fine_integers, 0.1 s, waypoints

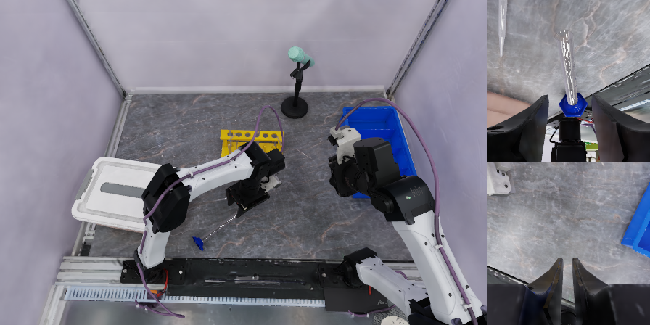R 200 -216 265, 64 30 -71, 42 -91 0, 11. L 184 50 88, -9 14 -99, -81 -59 -1, 42. Camera -154 -13 967, 50 4 -87, 3 -100 -4
19988,-21635,26507,-26930,-5971,-11077,1074,18391,4967,8826,-27215,13785,2127,4225

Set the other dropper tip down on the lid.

19900,-21669,26481,-26935,-6145,-11119,1124,17022,6756,6652,-26802,13074,3993,4236
